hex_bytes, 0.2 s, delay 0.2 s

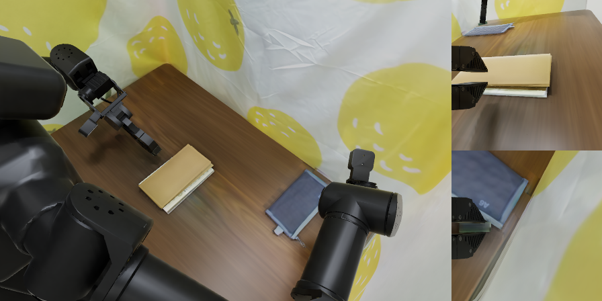R 319 806 351, 10 90 42, 97 1 -24, 14. L -226 771 510, 68 62 -40, -45 78 43, 15. Camera 838, -1 84 55, 100 1 0

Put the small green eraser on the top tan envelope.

80454872485D7FF73CED77B07DF7DE800800800D9F
